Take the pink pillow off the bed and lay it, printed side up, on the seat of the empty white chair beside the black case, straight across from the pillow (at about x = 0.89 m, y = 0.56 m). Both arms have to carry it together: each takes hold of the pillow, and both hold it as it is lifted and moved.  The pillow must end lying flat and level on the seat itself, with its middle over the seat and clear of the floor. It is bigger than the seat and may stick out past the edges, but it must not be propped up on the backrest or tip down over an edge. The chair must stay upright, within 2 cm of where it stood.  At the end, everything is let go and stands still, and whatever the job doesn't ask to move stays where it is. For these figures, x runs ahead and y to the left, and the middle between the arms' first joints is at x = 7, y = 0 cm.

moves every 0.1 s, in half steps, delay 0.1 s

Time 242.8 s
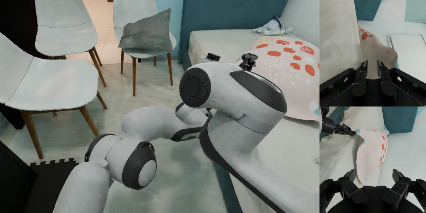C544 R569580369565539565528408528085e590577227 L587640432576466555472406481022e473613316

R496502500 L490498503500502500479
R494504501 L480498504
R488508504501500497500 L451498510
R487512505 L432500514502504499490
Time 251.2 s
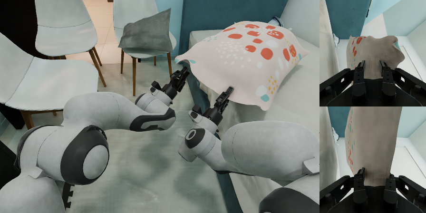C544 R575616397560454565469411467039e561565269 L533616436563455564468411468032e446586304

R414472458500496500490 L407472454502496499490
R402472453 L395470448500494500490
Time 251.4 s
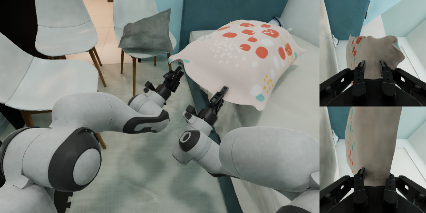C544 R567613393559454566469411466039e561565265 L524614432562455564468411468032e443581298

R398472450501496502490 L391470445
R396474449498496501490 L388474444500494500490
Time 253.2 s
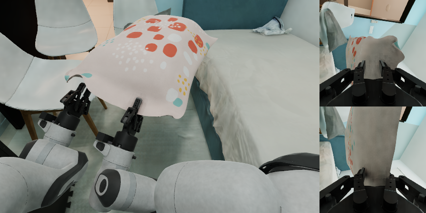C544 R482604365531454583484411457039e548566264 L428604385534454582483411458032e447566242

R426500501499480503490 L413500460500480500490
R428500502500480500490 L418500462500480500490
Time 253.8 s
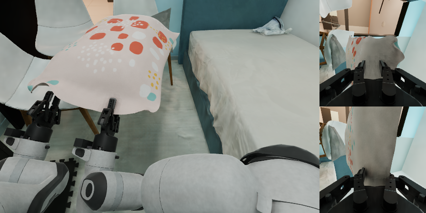C544 R461604365514454588492411455039e544568268 L405604374517454587491411455032e450567235

R423506505500482500490 L419508468500482500490
R424514507498482501490 L422514469498482501490
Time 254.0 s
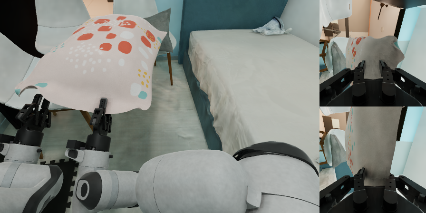C544 R453604365508455589495411455039e542568270 L396604370510454588494411455032e451567235

R422520508500482500490 L422522469500482500490
R425528508500482500490 L426530472500484500490
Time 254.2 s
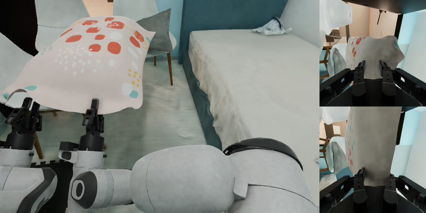C544 R446605365502455589499411455039e539570273 L389605367504454589497411455032e451567235

R425532508500482500490 L427534473500484500490
R430538510498484501490 L433538477500486500490
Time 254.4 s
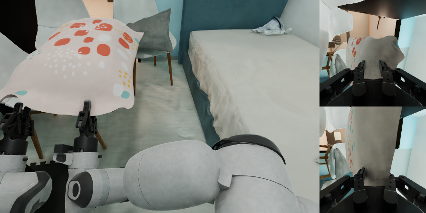C544 R438608366496454589501411454039e536572277 L381608363498454589500411454032e449567237

R432538509500486500490 L437540479500486500490
R441542509501488502490 L446542484501488502490
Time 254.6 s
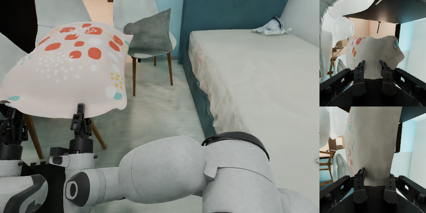C544 R429613367489455589504411455039e531575282 L372613360492455589503411455032e445566240

R448546510501488502490 L451546485501490502490
R459544508500490500490 L462546489501492502490
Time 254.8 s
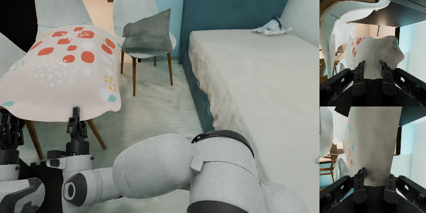C544 R423618367486455588507411455039e527578285 L367618358488455588506411455032e441565244

R465544507500492500490 L468548492500494500490
R476544506 L479546495
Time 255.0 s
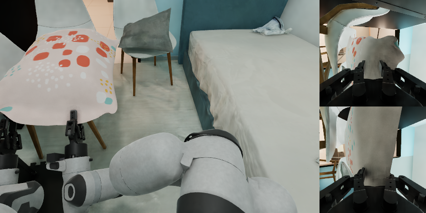C544 R419623368483455587508411455039e524581288 L363623357485455588507411455032e437565248

R482544505 L486546499501498502490
R493542504 L493544499
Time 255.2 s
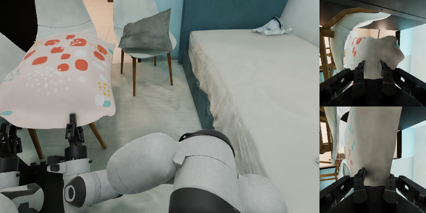C544 R418627368481455587509411456039e522583290 L361627356484455588507411456032e434565251

R497540504 L498542501
R499536503 L500538500
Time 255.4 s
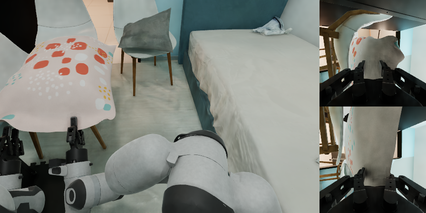C544 R417633368482455587509411455039e519586292 L361632356484455588508411456032e428566255

R497532504 L500534500
R497526504 L500528500
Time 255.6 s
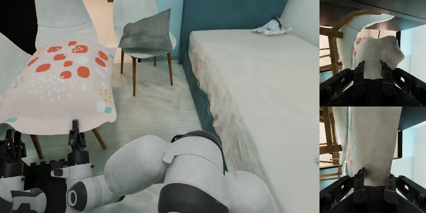C544 R417637368482455587509411455039e518588293 L361636356484455588508411456032e425567258

R497522504 L500524500
R497514504 L500516500
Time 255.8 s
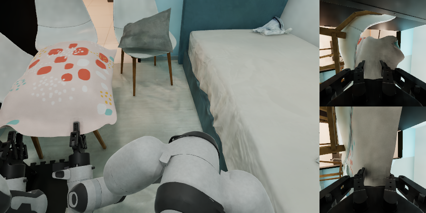C544 R417640368482455587509411455039e516589294 L361639356484455588508411455032e423567260

R497508504 L500512500
R497502504 L500504500
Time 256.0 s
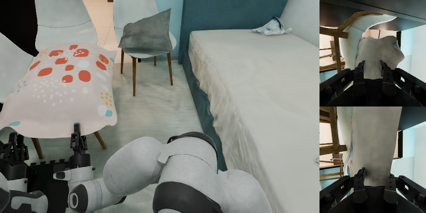C544 R417641368482455587509411455039e516590294 L361641356484455588508411455032e421568262

R499498503
R499498503
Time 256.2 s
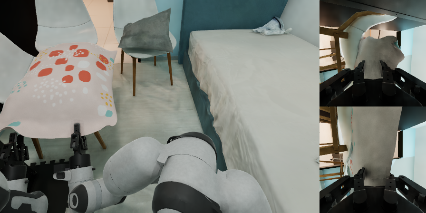C544 R417642368482454587509411455039e515590294 L361641356484455588508411455032e421568262

R499498503
R498498505
R499498503
R499500503
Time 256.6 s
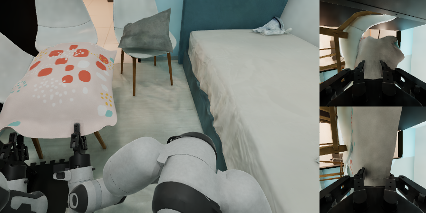C544 R417641368482454587509411455039e515590294 L360641356484455588508411455032e421568262

hold
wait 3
R499498503500500500540 L502502499500500500540
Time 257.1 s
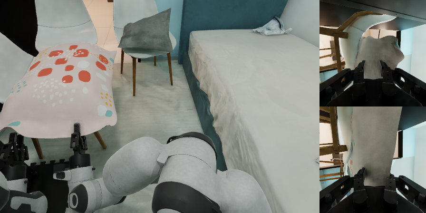C544 R417642368482454587509411455039e515590294 L360641356484454588508411455032e420568262

R501498502500498500540 L502502499500500500540
R500498500500498500540 L502500499500500500540
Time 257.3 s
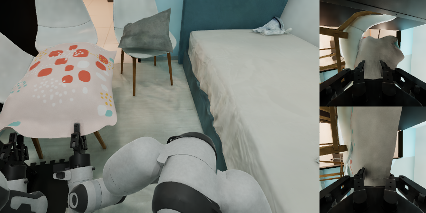C544 R417641369482454587509411455043e515590294 L361641356484454588508411455037e420568262

R498502496497498499539 L501502502499500498540
R497508495497498499530 L502502504499500498535
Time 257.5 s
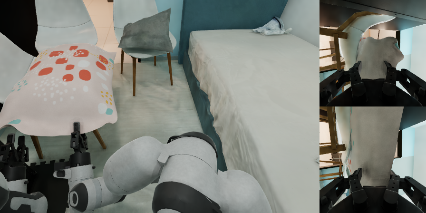C544 R417640369482454587509411455060e516590294 L361641356484454587509411455055e420568262

R500506496497498499520 L502500504499500498525
R512508489500494500511 L503502494500500500516
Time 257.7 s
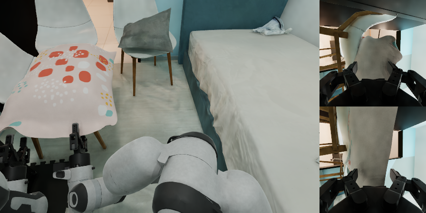C544 R417641369482454587509411455078e516590294 L361641356484454588508411455074e420568262

R521510484500490500500 L508504485500500500507
R542514473500486500500 L517510468
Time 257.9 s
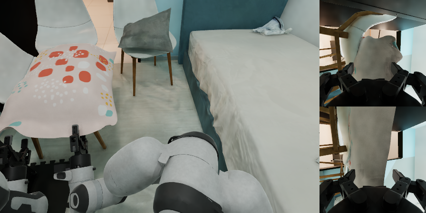C544 R418642367480454587510411456085e516589293 L361642356484455588508411455085e421568262

R554514464500482500500 L522512456
R562516455499478498500 L525514453
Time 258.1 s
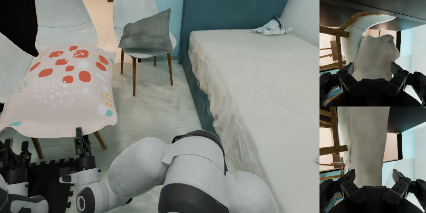C544 R422643365475454585513411456085e519586292 L363643352484455588508411456085e421568261

R562514455499478498500 L523514454
R547512468500482500500 L518510465
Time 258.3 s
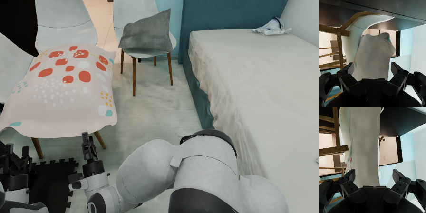C544 R428644360468455583516411457085e523582289 L365644348484455588508411456085e421568260

R532510479500488500500 L515506474
R511506492 L507500487
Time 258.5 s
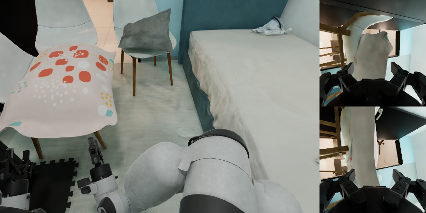C544 R433645356464455581518411458085e526579287 L367646344484455588508411455085e421568259

R504502498 L503500494
hold
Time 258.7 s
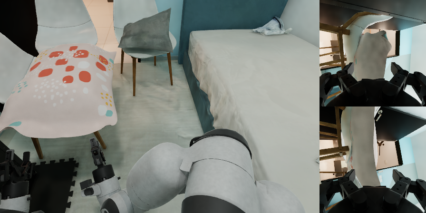C544 R434646356463455581519411458085e527578286 L367646343484455588508411455085e421567258

hold
hold
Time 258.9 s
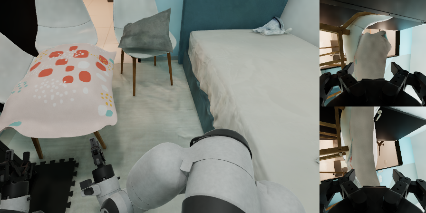C544 R434645356463454581519411458085e527578286 L367646343484455588508411455085e421567258

hold
hold
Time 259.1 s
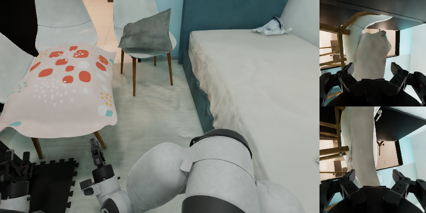C544 R434646356462455581519411459085e527578286 L367646343484455588508411455085e421567258

hold
hold
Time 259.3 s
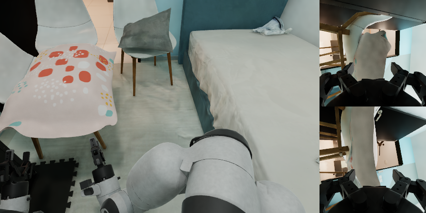C544 R434646356462455581519411459085e527578286 L367646343484455588508411455085e421567258

hold
hold
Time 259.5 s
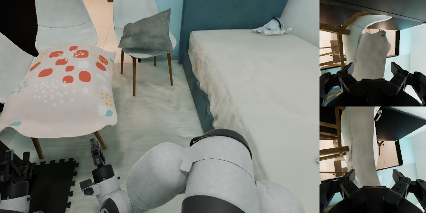C544 R434646356462455581519411459085e527578286 L367646343484455588508411455085e421567258

hold
hold
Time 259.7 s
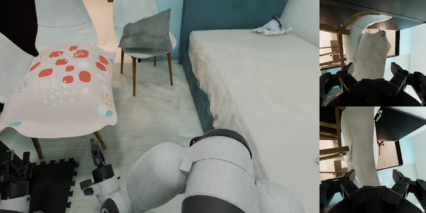C544 R434646356462455581519411459085e527578286 L367646343484455588508411455085e421567258

hold
hold
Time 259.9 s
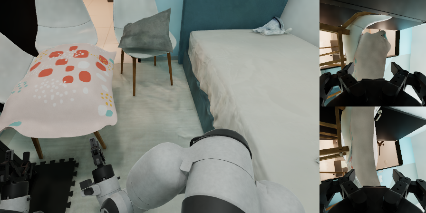C544 R434646356462455581519411459085e527578286 L367646343484455588508411455085e421567258

done
